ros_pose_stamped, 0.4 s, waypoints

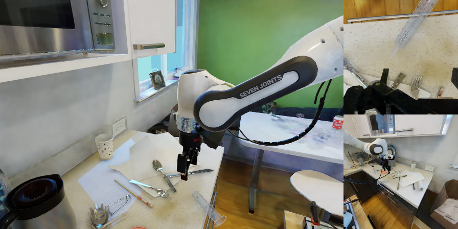R 512 3 129, 0 0 -100, 3 100 0, 87. Camera 331 530 556, 40 -84 -36, -91 -42 0
pose: {position: {x: 0.5119, y: 0.0031, z: 0.1294}, orientation: {x: -0.013, y: -1.000, z: 0.002, w: 0.001}}
gripper: {position: 0.0873}

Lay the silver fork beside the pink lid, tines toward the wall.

pose: {position: {x: 0.6588, y: 0.0108, z: 0.0702}, orientation: {x: -0.018, y: -1.000, z: 0.000, w: -0.001}}
